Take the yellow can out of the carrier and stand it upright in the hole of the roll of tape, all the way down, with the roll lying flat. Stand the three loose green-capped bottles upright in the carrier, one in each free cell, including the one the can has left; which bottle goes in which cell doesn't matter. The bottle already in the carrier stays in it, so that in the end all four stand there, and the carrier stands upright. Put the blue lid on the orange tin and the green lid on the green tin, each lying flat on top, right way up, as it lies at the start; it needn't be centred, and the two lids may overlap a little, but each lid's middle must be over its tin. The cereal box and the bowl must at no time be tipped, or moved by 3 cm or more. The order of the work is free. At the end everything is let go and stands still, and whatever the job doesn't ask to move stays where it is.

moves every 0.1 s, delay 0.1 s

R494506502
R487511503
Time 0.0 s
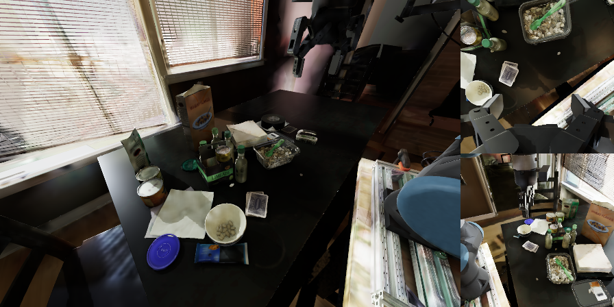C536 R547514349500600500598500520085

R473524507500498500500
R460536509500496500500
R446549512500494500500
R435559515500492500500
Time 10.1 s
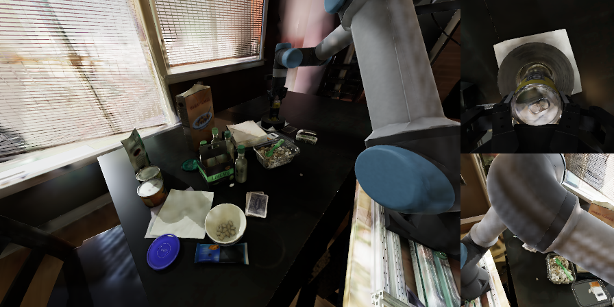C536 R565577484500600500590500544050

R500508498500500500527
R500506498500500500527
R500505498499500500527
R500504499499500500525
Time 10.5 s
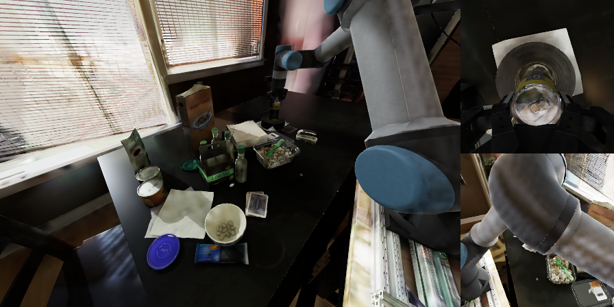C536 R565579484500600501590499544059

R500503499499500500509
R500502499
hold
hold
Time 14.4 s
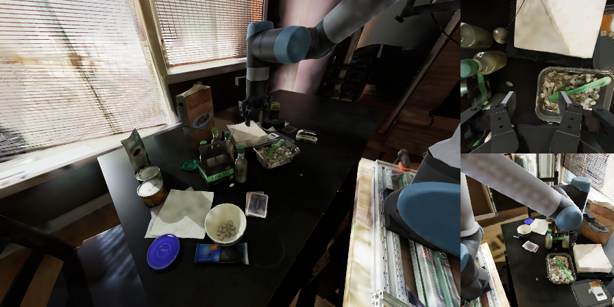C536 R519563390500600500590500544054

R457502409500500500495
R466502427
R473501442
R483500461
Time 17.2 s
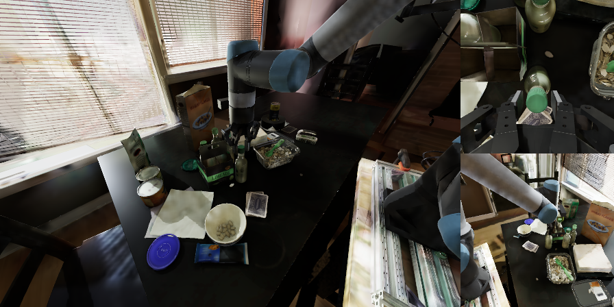C536 R505573361500600500590500544030

R501501500500500500476
R501501499500500500476
R501500499500500500476
hold
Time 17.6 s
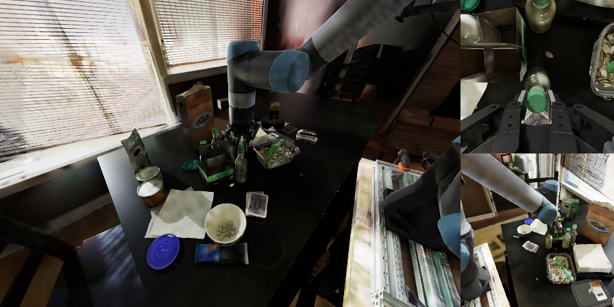C536 R505573361499600501590500544024

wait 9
R501491499
R501481499
R501459499
R500438500
R500419501
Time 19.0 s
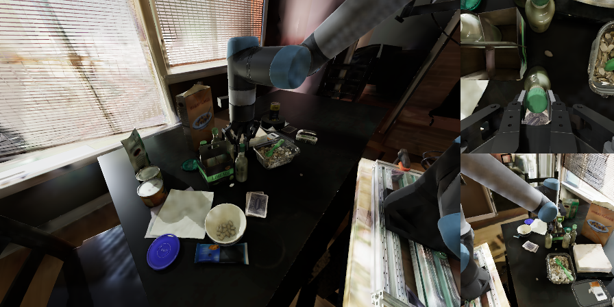C536 R505570361500600500590500544024

R499407501
R493412500
R486421498
R467443495
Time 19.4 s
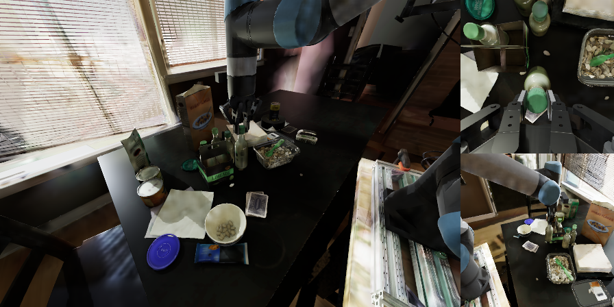C536 R505551361500600500590500544024

R449462493
R434478491
R424489490
R431495491
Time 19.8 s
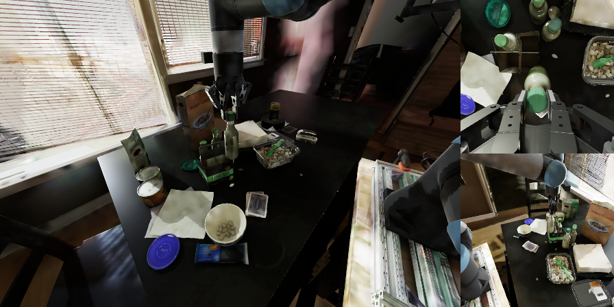C536 R494541360500600500590500544024

R441497492
R460498494
R475498496
R486497498
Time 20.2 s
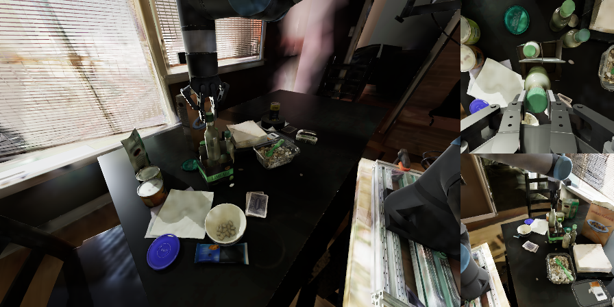C536 R480541358500600500590500544024

R493497499
R497497500
R499497500
R500498500
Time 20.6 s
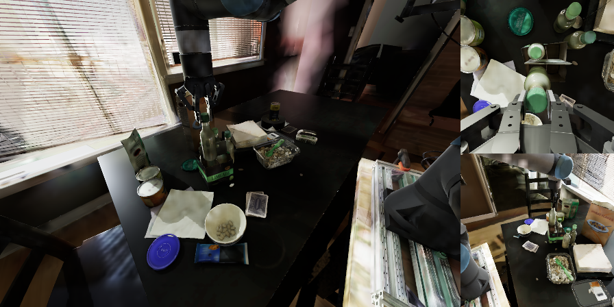C536 R477541357500600500590500544024

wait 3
R500505502
R499510503
R499515503
R500520503
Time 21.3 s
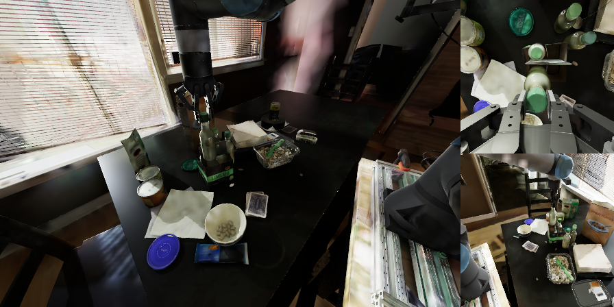C536 R477541358500600501590500544024

R500522502
R501524502
R501530501
R501536501
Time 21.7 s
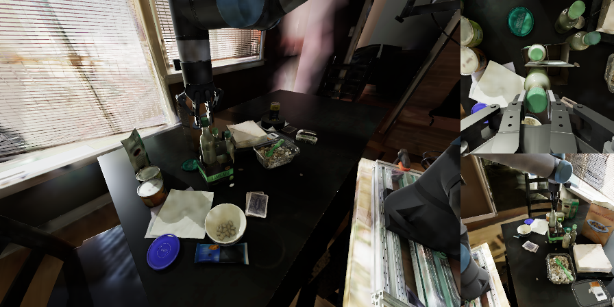C536 R477545358499600501590500544024

R501550501
R501561501
R501564501
R501564501
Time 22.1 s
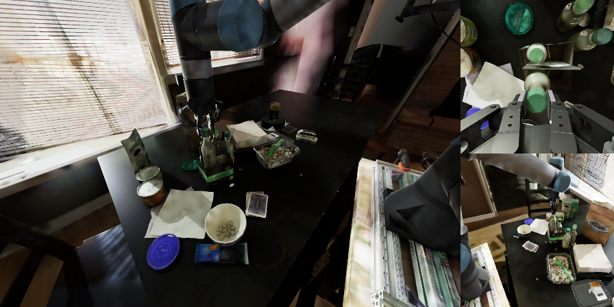C536 R477556358499600501590500544024

R502554501
R502544500
R502531500
R502520500
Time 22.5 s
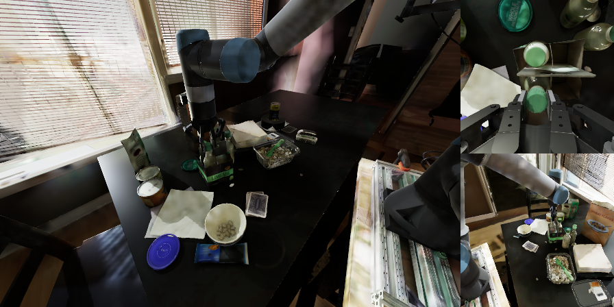C536 R477568358499600501590500544024

R501512501499500499514
R501507501499500499514
R501505501499500499514
R501503501499500500514
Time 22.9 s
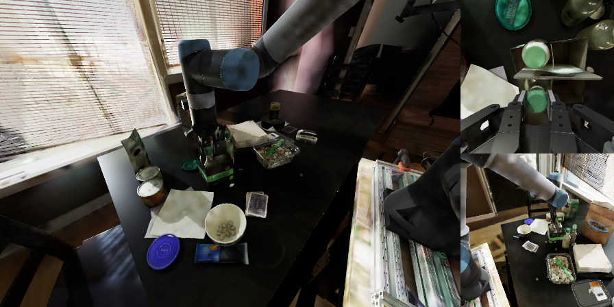C536 R477572358500600500590500544025

R501501501500500500512
hold
hold
hold
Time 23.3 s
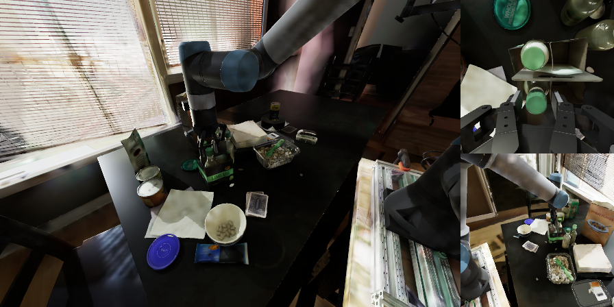C536 R477573358500600500590500544038

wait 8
R499490499
R499481499
R501469502
R502459505
R508464518
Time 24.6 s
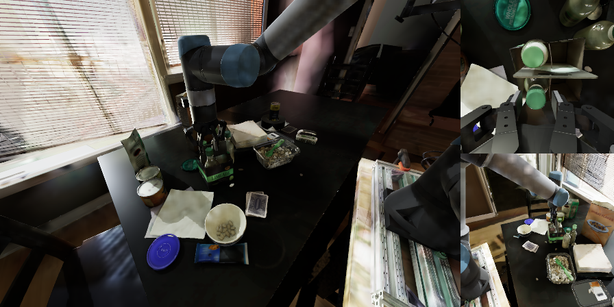C536 R477569358500600500590500544038

R515472531500501500500
R525485551500501500506
R534496568500502500506
R537503575500501500509
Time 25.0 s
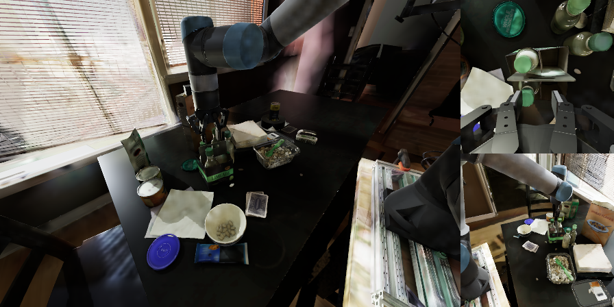C536 R480562365500600500590500544038

R539507578500501500509
R533508566499501500505
R527508554
R518506536
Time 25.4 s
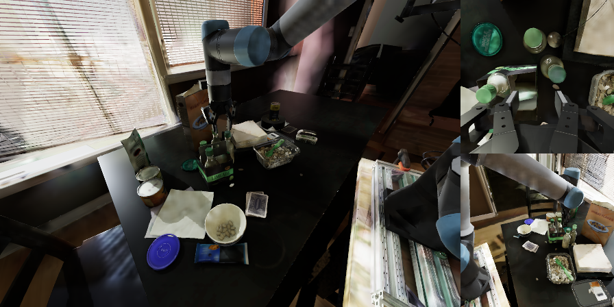C536 R489562382500600500590500543047

R511505522
R506504512
R502504506
R501503503
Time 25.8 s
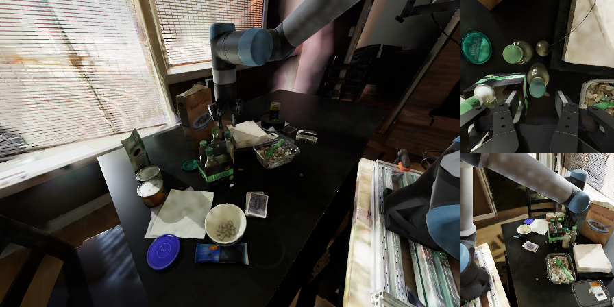C536 R493563389500600500590500543047

R500503502
R500503501
R500502501
hold
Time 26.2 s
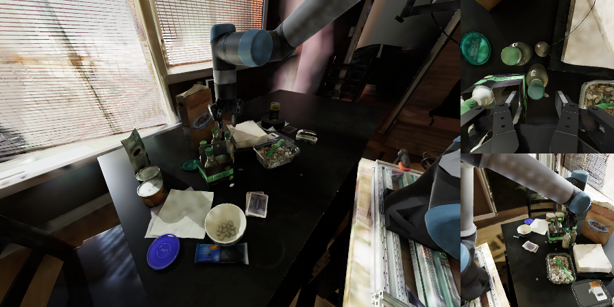C536 R493564389500600500590500543047

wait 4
R499510498
R499520497
R499529497
R499534497
